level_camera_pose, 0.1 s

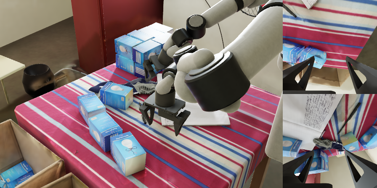R 60 631 1037, -28 92 27, -84 -10 -54, 89. L 67 622 737, 1 100 -2, 83 -2 -56, 89. Camera 755, 0 56 83, 100 0 0
R515658509472592527416490446089 L517656434501600498583498444089

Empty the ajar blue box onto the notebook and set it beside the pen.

R507658508466590527426492433089
